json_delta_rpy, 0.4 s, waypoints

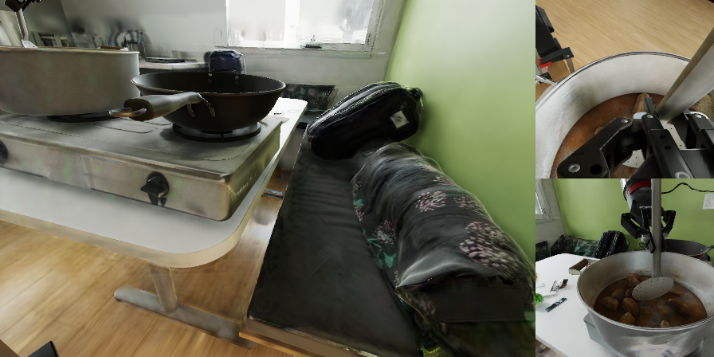R 417 383 359, -66 35 -67, 48 88 -1, 21. Camera 259 -478 287, 71 50 -50, 60 -80 5

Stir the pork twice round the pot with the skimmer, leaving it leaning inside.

{"arm": {"position": {"x": -5.2, "y": 1.3, "z": 5.8}, "rotation": {"roll": 0.5, "pitch": 0.1, "yaw": -0.3}, "grip": 0.00}}
